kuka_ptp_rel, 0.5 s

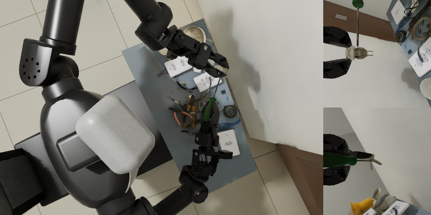R joints 12 -23 4 -102 -146 45 -19, 399 -51 260, 54 84 2, -40 28 -87, 23. L joints -112 48 -144 -118 -82 14 -15, 505 41 266, 58 -64 -51, 70 71 -9, 23. Camera 217 -17 1257, 0 4 -100, 90 -44 -1

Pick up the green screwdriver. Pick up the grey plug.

R: PTP_REL {A1 -0.48, A2 0.29, A3 0.38, A4 0.17, A5 0.23, A6 -0.33, A7 -0.07}
R: GRIP(0.0)
L: PTP_REL {A1 -0.02, A2 -0.08, A3 0.08, A4 -0.11, A5 -0.01, A6 0.02, A7 -0.08}
L: GRIP(10.9)
